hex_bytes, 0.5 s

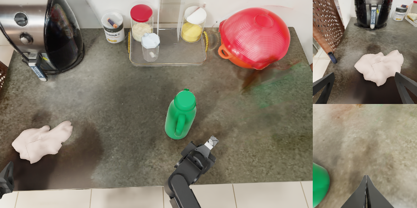R 199 784 208, 52 61 59, 73 4 -68, 0. L -483 705 123, -4 36 93, 100 -1 5, 99. Camera 839, 2 90 44, 100 -3 0

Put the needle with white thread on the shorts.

72C7B468990C807724FFF80080080080080080002F
